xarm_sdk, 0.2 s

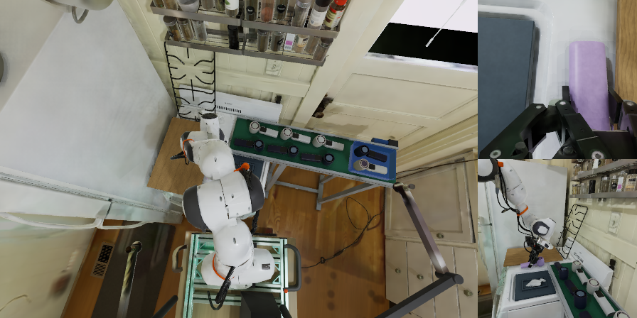R 427 176 44, -46 5 -89, 10 99 0, 39. Camera 132 -7 1152, 31 3 -95, 6 -100 -1
arm.set_servo_cartesian([427.2, 175.9, 43.9, -179.9, -27.5, 174.1])
arm.set_gripper_position(386)

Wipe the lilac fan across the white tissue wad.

arm.set_servo_cartesian([426.2, 174.2, 107.9, -179.9, -27.5, 173.6])
arm.set_gripper_position(4)
